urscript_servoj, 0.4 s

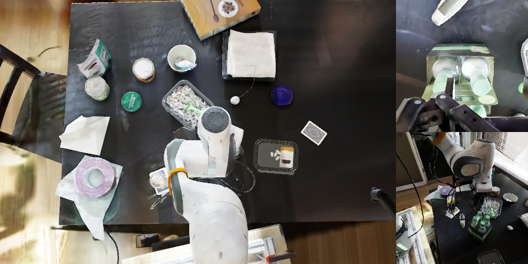R joints -14 1 2 -144 0 144 61, 451 -99 204, -1 0 -100, 95 30 0, 77. Camera 283 -24 1352, 18 -4 -98, -20 -98 0
servoj([-0.2457, 0.0098, 0.0265, -2.5111, -0.0003, 2.5207, 1.0711])
rq_move(33)

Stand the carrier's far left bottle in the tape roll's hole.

servoj([-0.2452, 0.0028, 0.0270, -2.5192, 0.0002, 2.5186, 1.0708])
rq_move(32)
